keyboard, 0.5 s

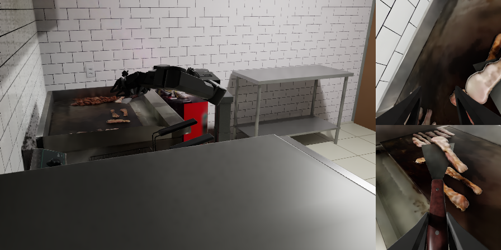R -322 538 2032, -32 48 -82, -93 -1 36, 24. L -410 466 1804, -85 51 13, 47 63 62, 45. Base. Camera 995, 0 34 94, 100 0 0

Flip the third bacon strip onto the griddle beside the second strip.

R> r1 x24 L> d7 f17 s11 k7 e14 j12
